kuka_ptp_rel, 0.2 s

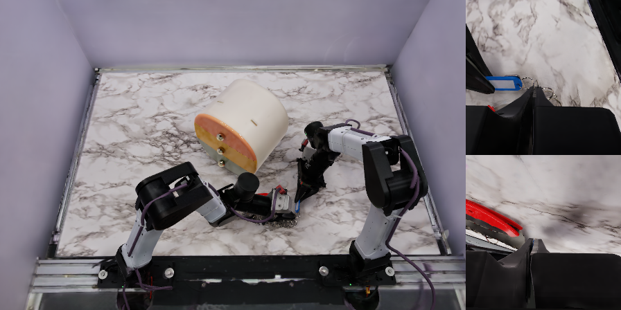R joints 14 106 61 -52 -24 19, 219 -165 22, -23 36 -90, -15 -93 -34, 3. L joints -59 118 43 59 38 13, 156 -138 36, -13 -96 -23, -99 15 -6, 4. Camera -164 38 965, 49 0 -87, -1 -100 0

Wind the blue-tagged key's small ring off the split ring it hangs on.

R: PTP_REL {A1 0.82, A2 0.25, A3 0.42, A4 -0.45, A5 1.42, A6 0.93}
R: GRIP(0.0)
L: PTP_REL {A1 0.06, A2 0.24, A3 0.27, A4 -0.62, A5 0.00, A6 0.14}
L: GRIP(1.2)
